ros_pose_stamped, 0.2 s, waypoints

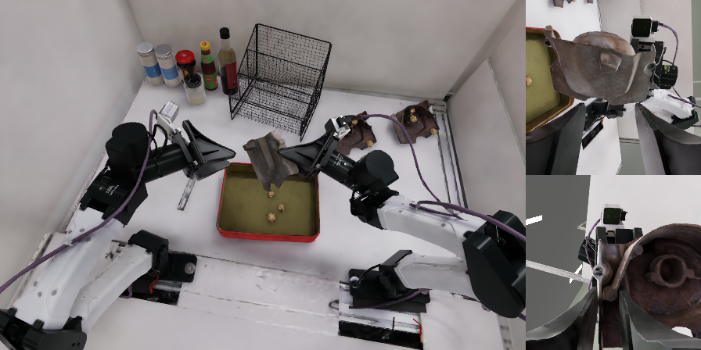R 197 -1 298, 38 90 23, 22 15 -96, 22. L 182 125 283, 59 -78 -19, -13 -32 94, 50. Camera -171 22 826, 50 3 -86, 8 -100 2
right_pose: {position: {x: 0.1971, y: -0.0013, z: 0.2977}, orientation: {x: -0.617, y: 0.078, z: -0.212, w: 0.754}}
right_gripper: {position: 0.0223}
left_pose: {position: {x: 0.1819, y: 0.1248, z: 0.2834}, orientation: {x: 0.759, y: 0.132, z: 0.290, w: 0.567}}
left_gripper: {position: 0.0499}

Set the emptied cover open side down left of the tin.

right_pose: {position: {x: 0.1971, y: -0.0013, z: 0.2977}, orientation: {x: -0.620, y: 0.078, z: -0.215, w: 0.751}}
right_gripper: {position: 0.0000}
left_pose: {position: {x: 0.1912, y: 0.1217, z: 0.2871}, orientation: {x: 0.747, y: 0.123, z: 0.305, w: 0.577}}
left_gripper: {position: 0.0496}
